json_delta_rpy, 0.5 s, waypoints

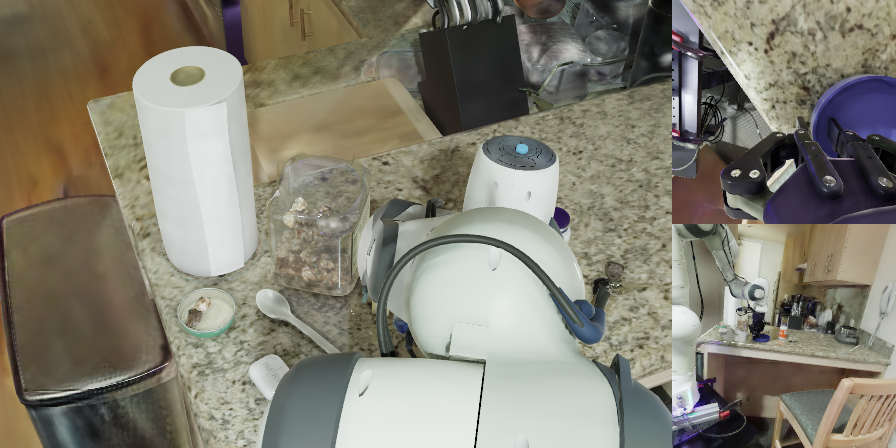R 450 84 26, -2 0 -100, 98 18 -2, 27. Camera -206 -4 907, 66 27 -70, 38 -93 0

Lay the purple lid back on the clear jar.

{"arm": {"position": {"x": -0.8, "y": -1.1, "z": -3.0}, "rotation": {"roll": -0.1, "pitch": -1.4, "yaw": -0.1}}}
